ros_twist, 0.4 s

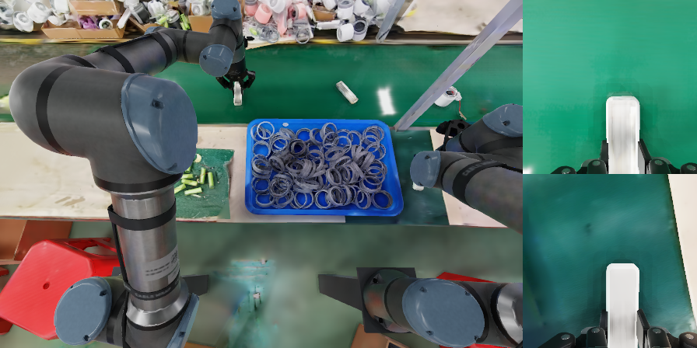R 361 -505 15, 0 0 -100, -30 -95 0, 27. L 687 93 17, -1 0 -100, 1 -100 0, 28. Camera 76 -1 755, 36 1 -93, 0 -100 -1

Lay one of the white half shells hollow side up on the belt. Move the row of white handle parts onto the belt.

right_twist: {linear: {x: 0.000, y: 0.000, z: 0.000}, angular: {x: 0.00, y: 0.00, z: 0.00}}
right_gripper: {position: 0.000}
left_twist: {linear: {x: 0.000, y: 0.001, z: 0.000}, angular: {x: 0.00, y: 0.00, z: 0.00}}
left_gripper: {position: 0.000}
